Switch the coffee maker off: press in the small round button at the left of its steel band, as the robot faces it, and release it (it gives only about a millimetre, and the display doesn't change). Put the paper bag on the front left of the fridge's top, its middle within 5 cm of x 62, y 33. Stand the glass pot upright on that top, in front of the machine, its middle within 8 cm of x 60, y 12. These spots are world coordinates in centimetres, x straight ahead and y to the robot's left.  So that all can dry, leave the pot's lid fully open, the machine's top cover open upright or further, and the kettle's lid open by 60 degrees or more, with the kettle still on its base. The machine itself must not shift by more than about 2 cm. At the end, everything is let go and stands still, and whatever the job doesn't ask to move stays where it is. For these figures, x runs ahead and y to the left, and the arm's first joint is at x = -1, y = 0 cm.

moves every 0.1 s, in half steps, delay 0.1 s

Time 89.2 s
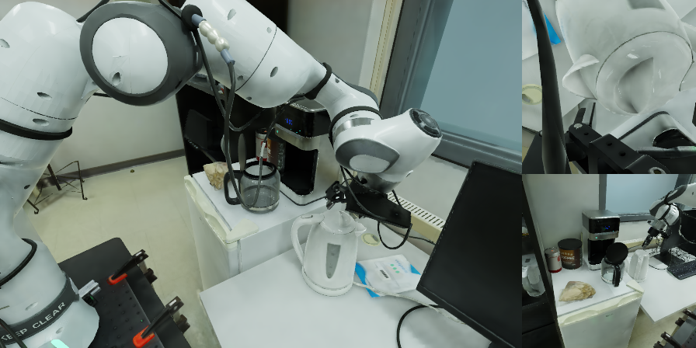C530 R558615396482589541404475513088e461509346

R506516499
R500516500
R494516501
R492514503
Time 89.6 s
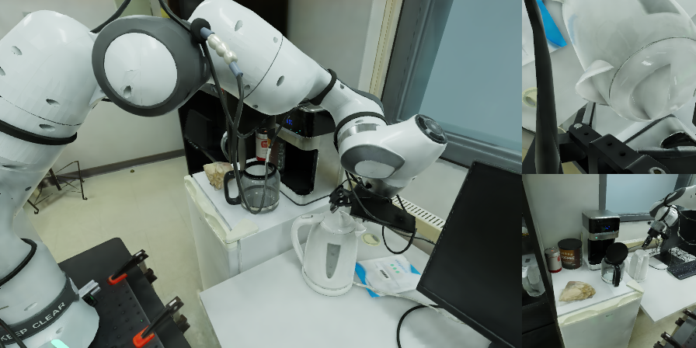C530 R560618395482589541404475514088e463512345

R490514503
R490508503
R492504501
R494500501
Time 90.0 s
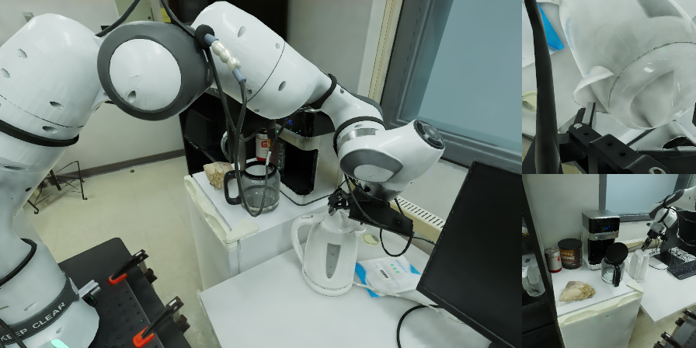C530 R559620396481589541404474513088e464513346

R496498500
R496498500
R496498500
R496498500
R496498500
R496498500
R496498500
hold
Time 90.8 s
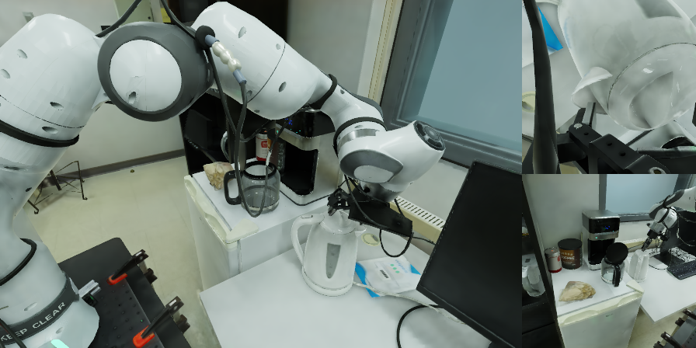C530 R559620396480589541405473513088e464513346

hold
hold
hold
R496502502
